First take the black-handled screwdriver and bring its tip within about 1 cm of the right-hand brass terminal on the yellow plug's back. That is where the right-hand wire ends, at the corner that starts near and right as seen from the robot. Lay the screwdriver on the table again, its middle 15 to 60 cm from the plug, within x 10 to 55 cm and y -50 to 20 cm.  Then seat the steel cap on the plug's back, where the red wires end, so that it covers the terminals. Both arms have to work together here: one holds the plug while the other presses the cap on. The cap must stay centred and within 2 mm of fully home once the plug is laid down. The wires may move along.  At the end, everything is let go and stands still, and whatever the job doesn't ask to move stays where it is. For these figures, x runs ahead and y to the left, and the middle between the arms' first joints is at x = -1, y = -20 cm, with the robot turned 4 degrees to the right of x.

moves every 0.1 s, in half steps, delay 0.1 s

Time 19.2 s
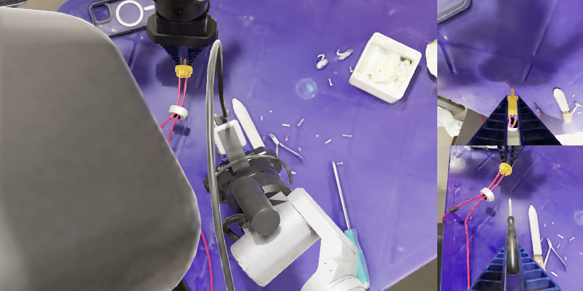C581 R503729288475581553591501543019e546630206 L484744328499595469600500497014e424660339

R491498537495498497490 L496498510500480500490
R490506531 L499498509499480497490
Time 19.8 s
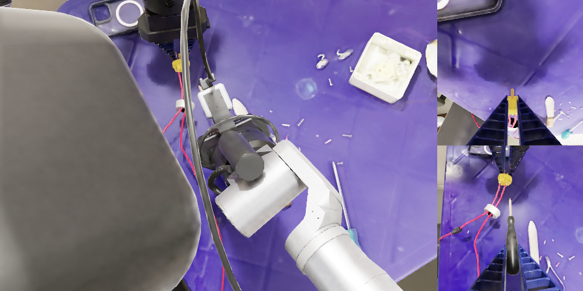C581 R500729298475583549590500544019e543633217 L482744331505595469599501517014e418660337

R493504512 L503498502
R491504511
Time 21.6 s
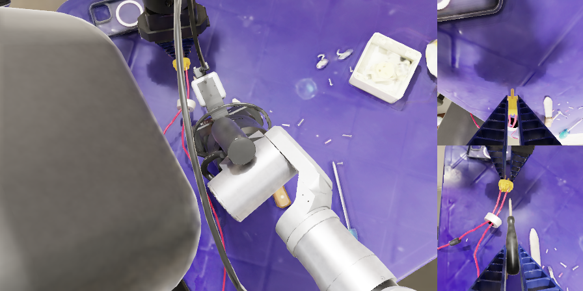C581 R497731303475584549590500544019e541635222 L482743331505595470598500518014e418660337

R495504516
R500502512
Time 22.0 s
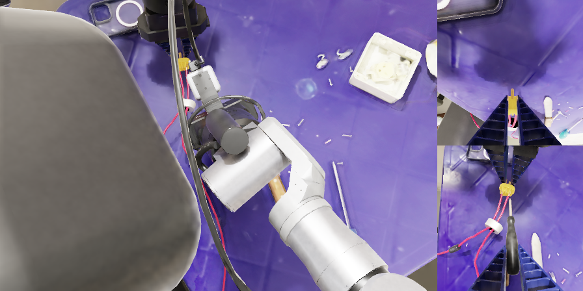C581 R496732305475584549590501544019e539636225 L482743331505595470598500518014e418660337

R497502512
R498502511
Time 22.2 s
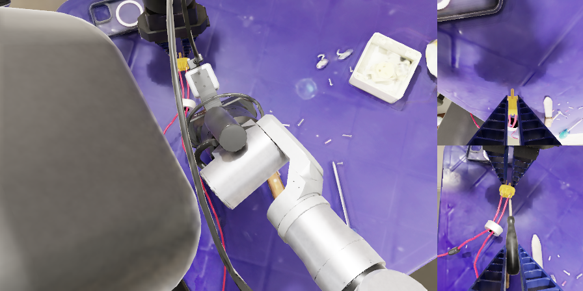C581 R495733306475584549590501544019e539636225 L482743331505595470598500518014e418660337

R499500509
R501498506
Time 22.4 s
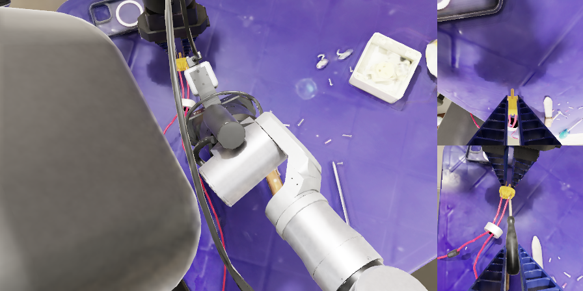C581 R495733307475584549590501544019e538636226 L482743331505595470598500518014e418660337

R502498504
hold
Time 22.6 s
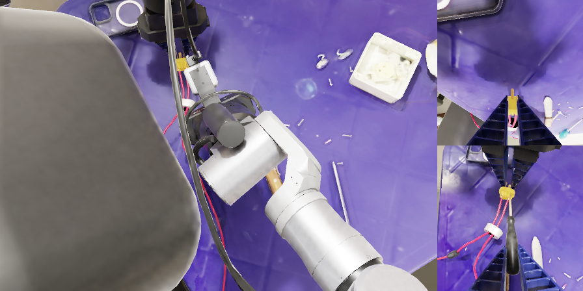C581 R495733307476584549590501544019e539636226 L482743331505595470598500518014e418660337

hold
R515490476
R526480450
R524484454
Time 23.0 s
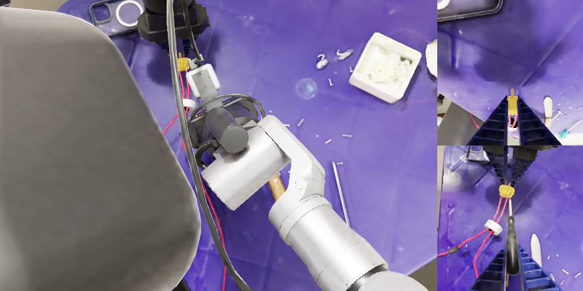C581 R497731304476584549590500544019e540635224 L482743331505595470598500518014e418660337

R517486454
R524486442500502500490
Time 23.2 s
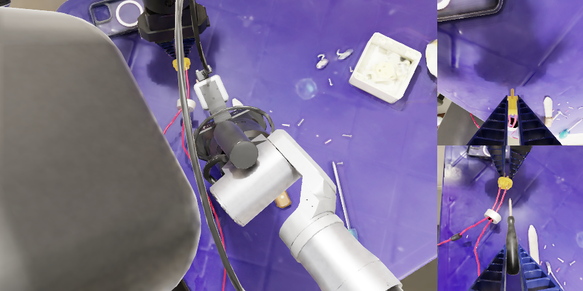C581 R499729300476584549590500544019e543633218 L482743331505595470598500518014e418660337

R528486435e517490423
R511492460502500501490e507500448
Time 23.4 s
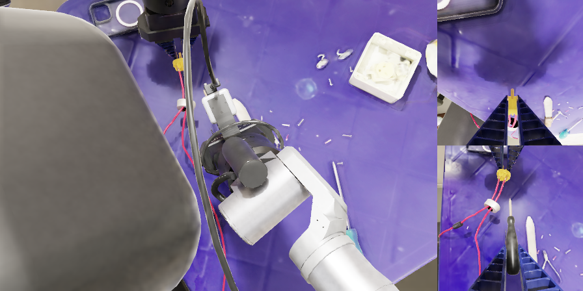C581 R503728294477584549590499544019e545631213 L482743331505595470598500518014e418660337

R512508462507506504490
R520518449511508505490
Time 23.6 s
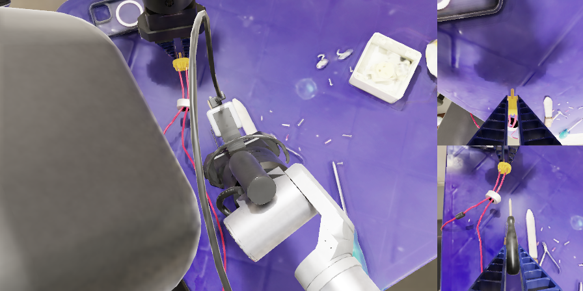C581 R504727290477583551590499543019e545632206 L482743331505595470598500518014e418660337

R526528431510512506490
R509516459507506504490
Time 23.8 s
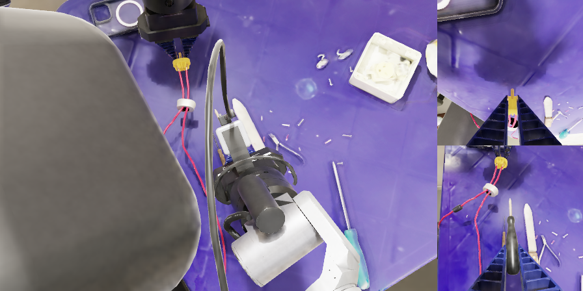C581 R507729284477580555592499540019e545633198 L482743331505595470598500518014e418660337

R510522461507506504490
R516528456513510506490
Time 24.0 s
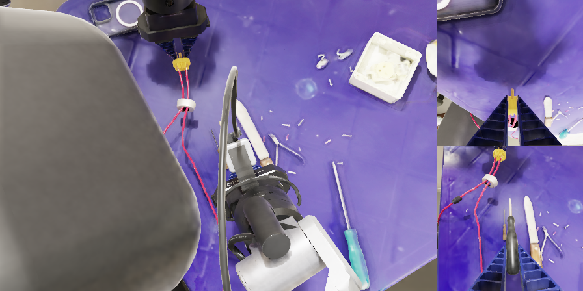C581 R508731280477578558593499538019e543634192 L482743331505595470598500518015e418660337

R526544436513514506490
R513526463507508504490
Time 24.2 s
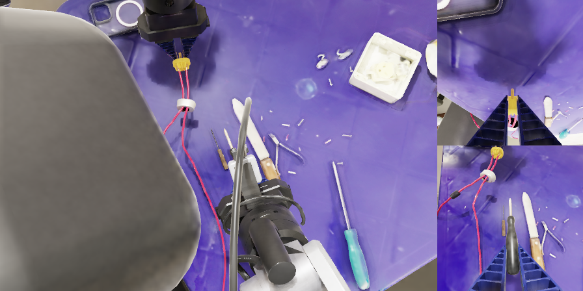C581 R511734275478575563594499534019e541635186 L482743331505595470598500518015e418660337

R514530462507510504490
R517534457514510504490
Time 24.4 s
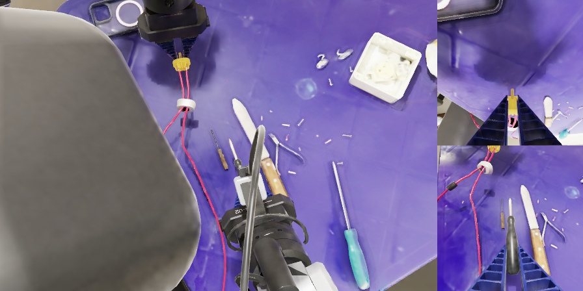C581 R512737272479572566595499531019e538637180 L482743331505595470598500518015e418660337

R523550437511512505490
R516528463507508504490
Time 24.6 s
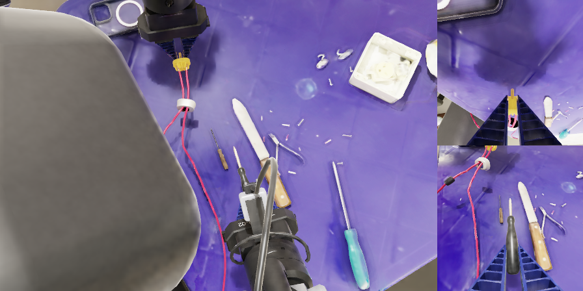C581 R514741267480568570596499528019e535639176 L482743331505595470598500518015e418660337

R511532474502506501490
R505536484503504502490
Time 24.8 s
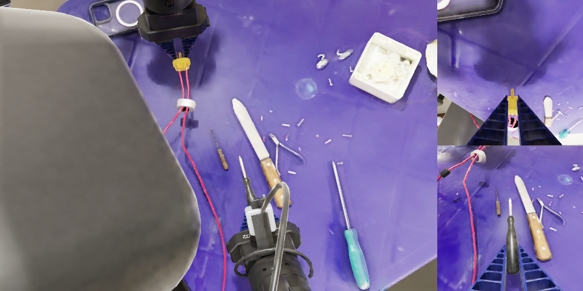C581 R516744264482567572597500525019e532640174 L482743331505595470598500518015e418660337

R502540482
R504532486502502501490
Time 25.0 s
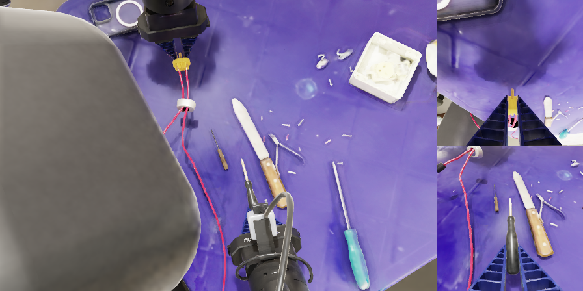C581 R516747262482566573597500524019e531643174 L482743331505595470598500518015e418660337

R500526488
R498522492
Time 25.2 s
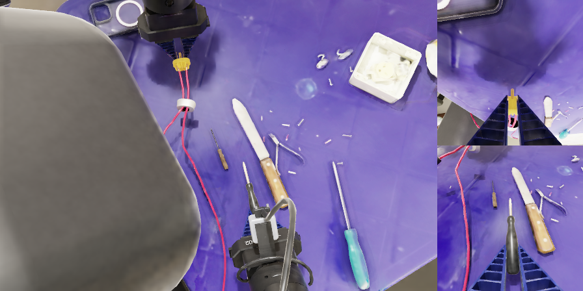C581 R517750261483565574597500523019e530644175 L482743331505595470598500518015e418660337

R498516496
R495514497
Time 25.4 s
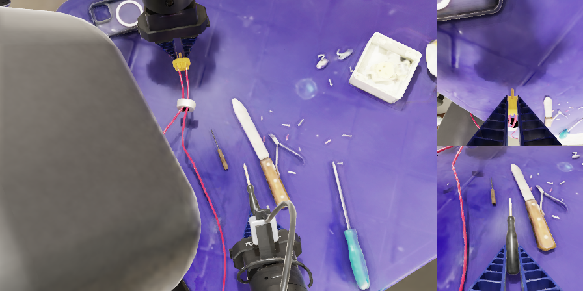C581 R517752261483565574597500523019e529645176 L482743331505595470598500518015e418660337

R495514497
R495512497
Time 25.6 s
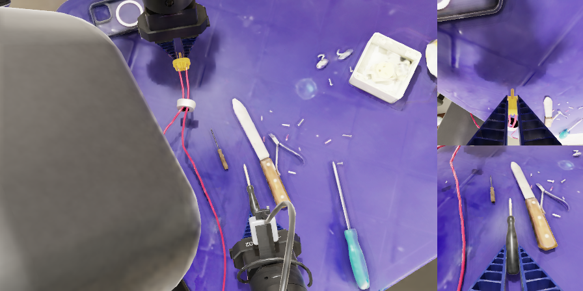C581 R517753261483565574597500523019e529646177 L482743331505595470598500518015e418660337

R495512497
R495512497
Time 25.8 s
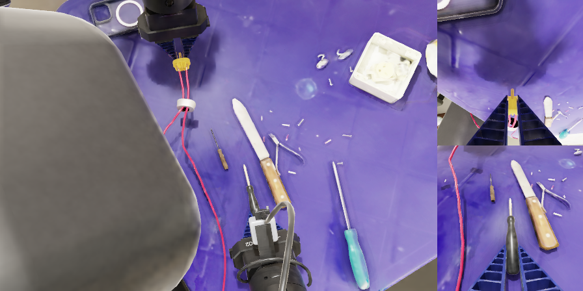C581 R517754261483565574597500523019e529647177 L482743331505595470598500518015e418660337

R495508497500500500518
R495504497500500500518
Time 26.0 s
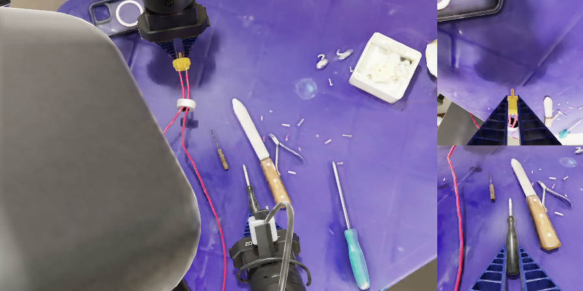C581 R517755261483565574597500523020e528648178 L482743331505595470598500518015e418660337

R497502498500500500514
hold
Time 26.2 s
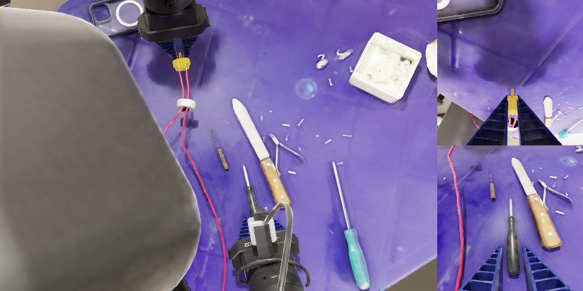C581 R517755261483565574597500522034e528648178 L482743331505595470598500518015e418660337

hold
hold
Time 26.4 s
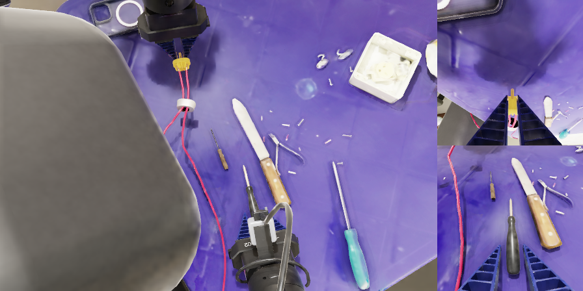C581 R517756261483565574597500523035e528647177 L482743331505595470598500518015e418660337

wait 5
R500468500
R500434500
R485418524499504502516
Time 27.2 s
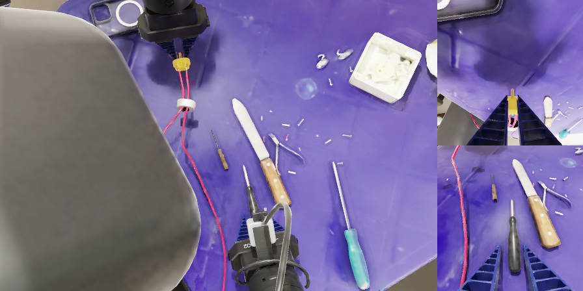C581 R517752260483566573597500523035e529645175 L482743331505595470598500518015e418660337

R470414545496506502516
R456436555495508504509
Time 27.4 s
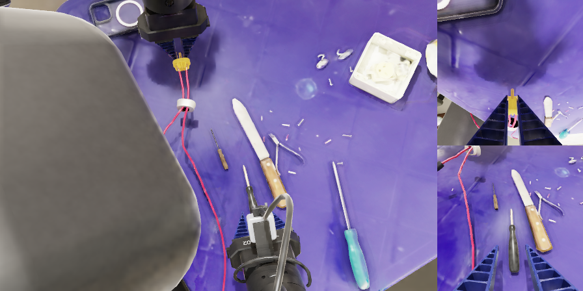C581 R515744262484567573598500521046e529642171 L482743331505595470598500518015e418660337

R456462555493510503500
R455472554493510503500
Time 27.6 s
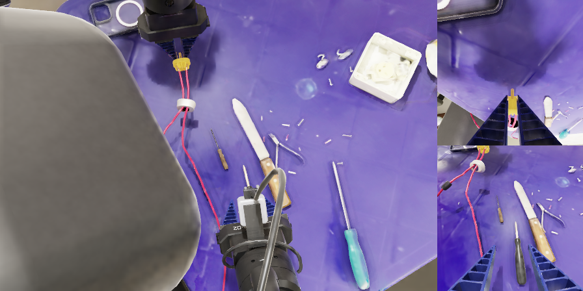C581 R511739268486569571598501518051e527643170 L482743331505595470598500518015e418660337

R456472555493510503500
R458474556493510503500
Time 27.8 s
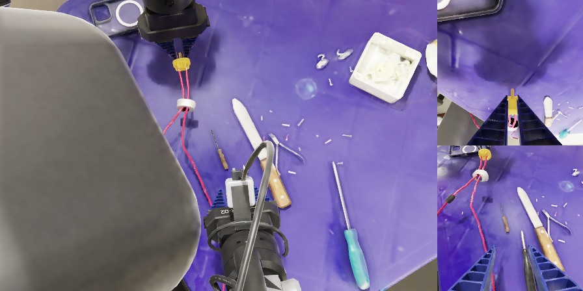C581 R507736273488571569599502514051e524647171 L482743331505595470598500518015e418660337

R457476554493510503500
R458476552493510503500
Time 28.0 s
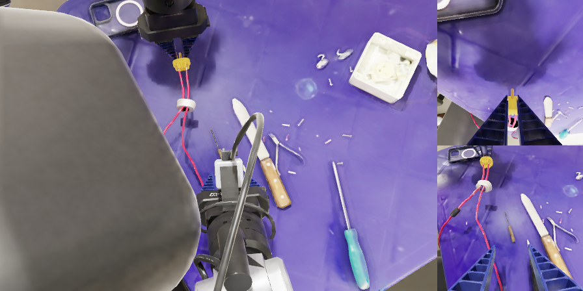C581 R502734279490573567599504510051e521652175 L482743331505595470598500518015e418660337

R457476554493510503500
R458476552492508502500
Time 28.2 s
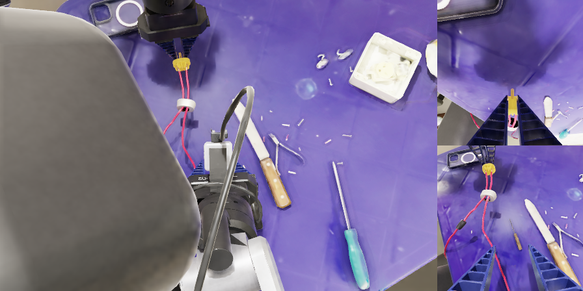C581 R498732284492575565600505506051e518656179 L482743331505595470598500518015e418660337

R456480553492508502500
R463484552494508501500
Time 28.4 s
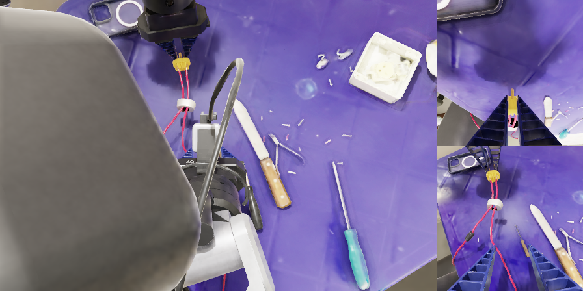C581 R494730289494577563600505503051e515660185 L482743331505595470598500518015e418660337

R466490543494508501500
R477494530494506501500
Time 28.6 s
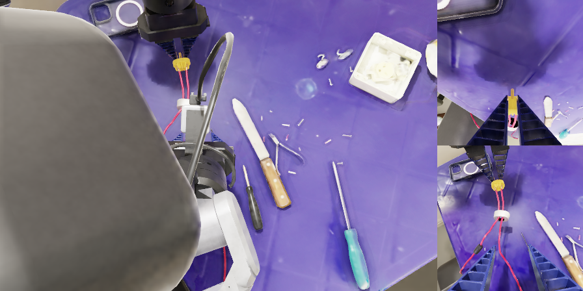C581 R490729295496579562600506500051e512663191 L482743331505595470598500518015e418660337

R481504523
R487512518e480510518
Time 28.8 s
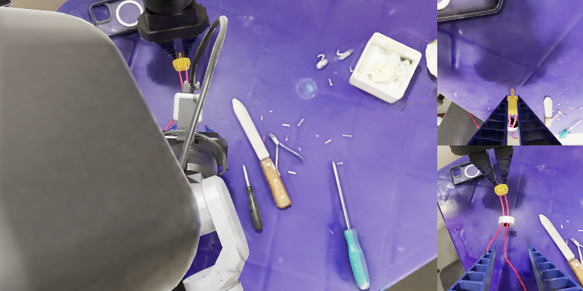C581 R487728298496580560600507498051e510665196 L482743331505595470598500518015e418660337

R487514513e480510513
R488512511
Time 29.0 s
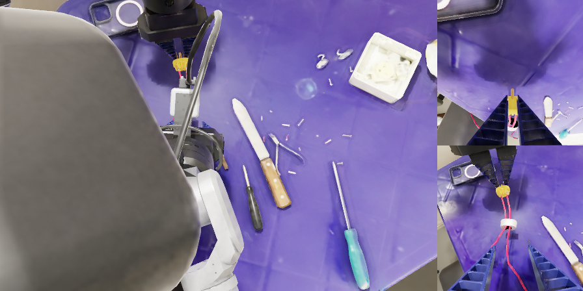C581 R486730299496580560600506498051e508666197 L482743331505595470598500518015e418660337

R492510509
R491508506
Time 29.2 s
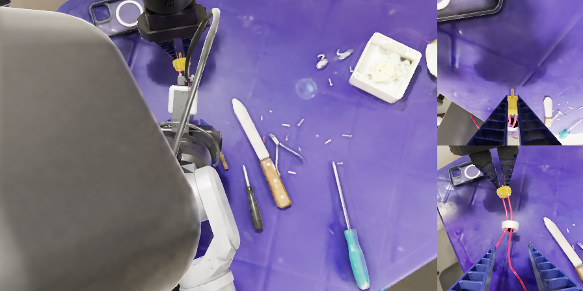C581 R485731301496580560600506498051e507667198 L482743331505595470598500518015e418660337

R491506506
R491506506
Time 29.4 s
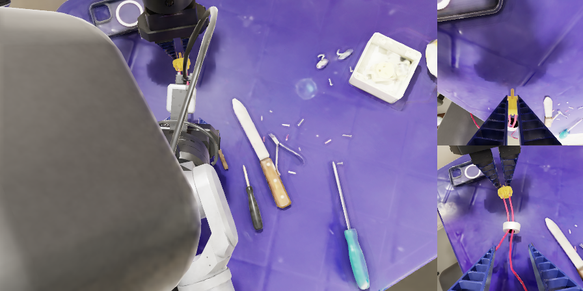C581 R485731301496580560600506498051e506667199 L482743331505595470598500518015e418660337

R491506506
R492506505
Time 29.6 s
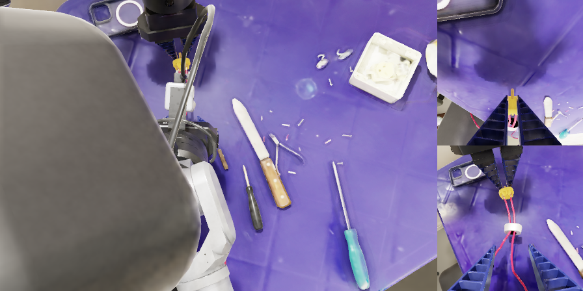C581 R484732302496580560600506498051e505667200 L482743331505595470598500518015e418660337

R495504504
R497502501
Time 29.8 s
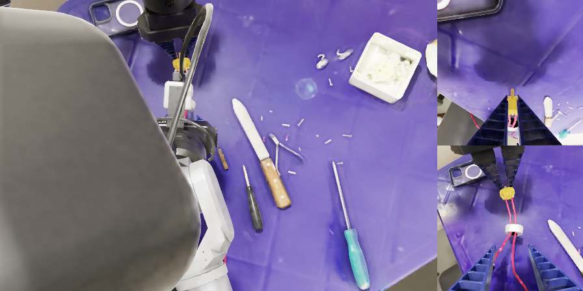C581 R484732303496580560600506498051e505667201 L482743331505595470598500518015e418660337

hold
hold
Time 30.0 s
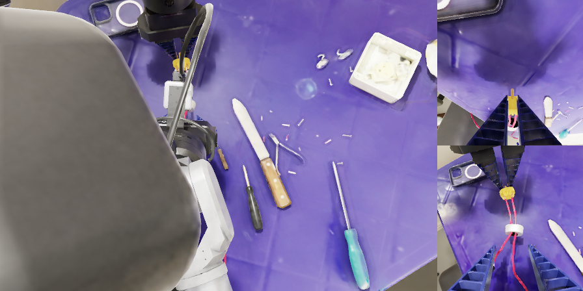C581 R483733303496580560600506498051e505668201 L482743331505595470598500518015e418660337

hold
R500512512499506494500
R503522521499510490500
R499526516498508492500
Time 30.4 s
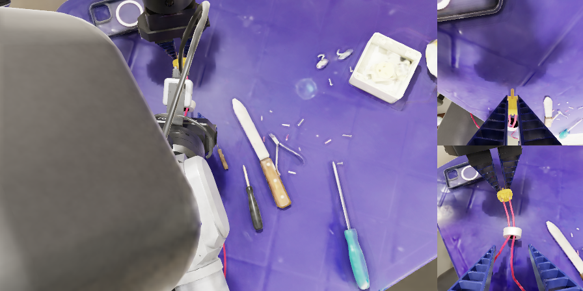C581 R484734305501580560600503495051e503668203 L482743331505595470598500518015e418660337

R503524511497508493500
R501516510499506494500
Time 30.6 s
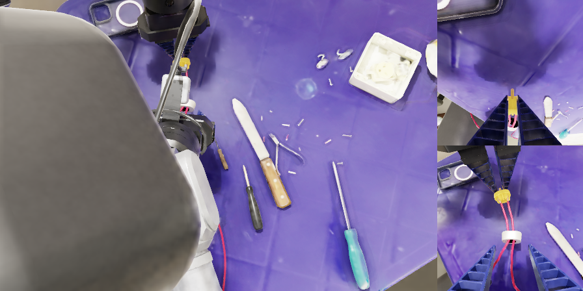C581 R484736306505580560600500492051e500669205 L482743331505595470598500518015e418660337

R500514507
R499512506e513496513
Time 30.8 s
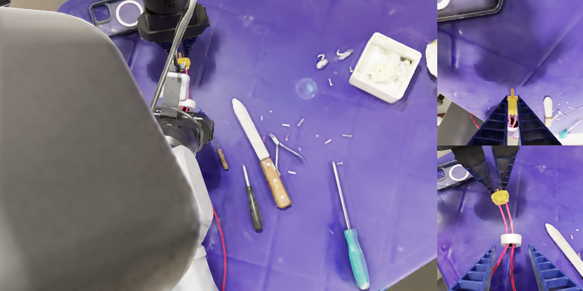C581 R485738307507580560599498490051e498669206 L482743331505595470598500518015e418660337

R501510506e518494513
R503508507
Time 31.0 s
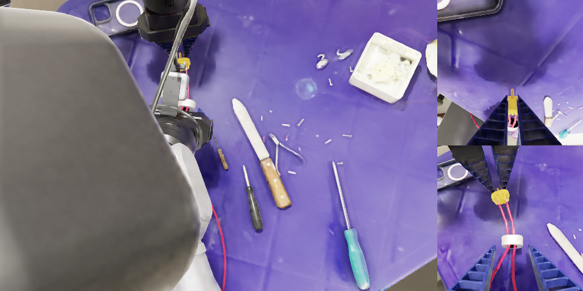C581 R484739308507580559599499489051e499669208 L482743331505595470598500518015e418660337

R501510506
R499508509
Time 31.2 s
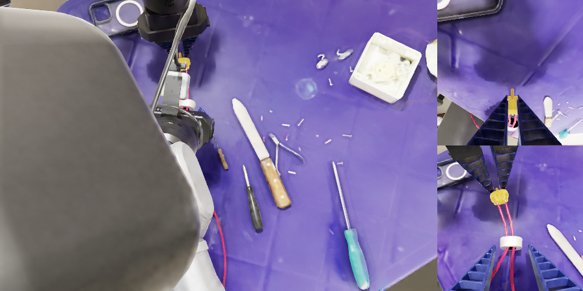C581 R485740308508580559599498490051e500669208 L482743331505595470598500518015e418660337

R501508506
R501504503500500500460
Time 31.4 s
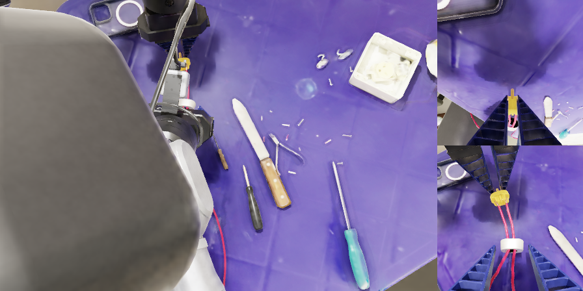C581 R485741309508580559599498490051e499669209 L482743331505595470598500518015e418660337

R499500502500500500460e510496506
R499498502500500500463e511496505
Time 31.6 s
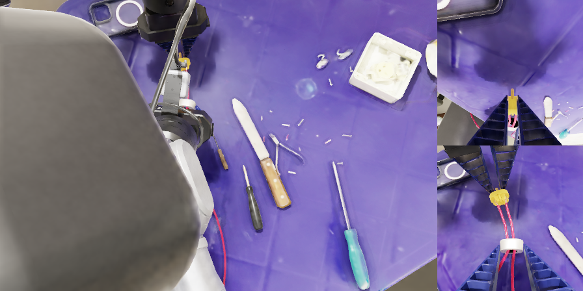C581 R485741309507580559599498490036e500669210 L482743331505595470598500518015e418660337

R503500499500500500466
R504502498500500500466
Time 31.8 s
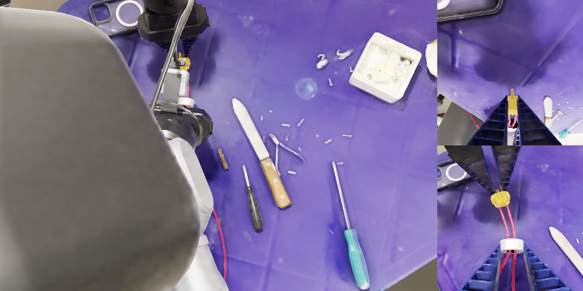C581 R484741310508580560599498490035e500668210 L482743331505595470598500518015e418660337

R501500498500500500466
hold
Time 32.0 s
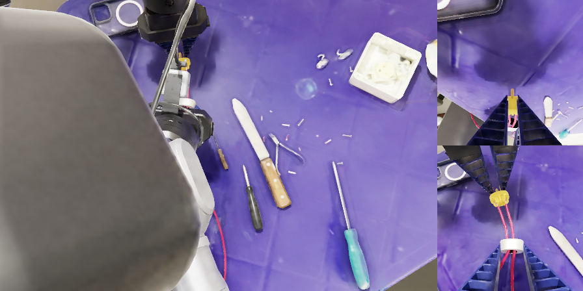C581 R485741309508580560599498490035e501668210 L482743331505595470598500518015e418660337

hold
hold
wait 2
